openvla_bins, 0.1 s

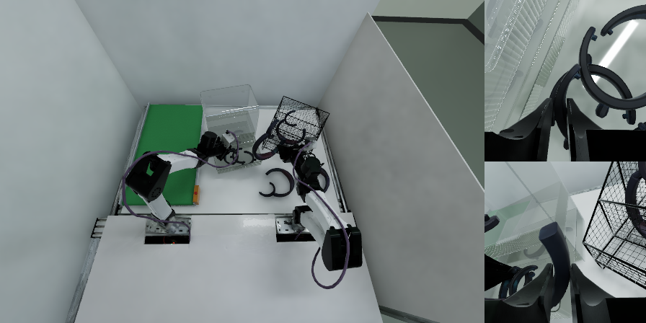R 183 -72 883, -35 -83 43, 81 -3 58, 14. L -78 -57 1010, 61 -22 76, 60 75 -27, 12. Camera 964, 4 -47 -88

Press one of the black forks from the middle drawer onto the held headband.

116 136 120 129 114 116 0 134 121 113 128 139 120 0
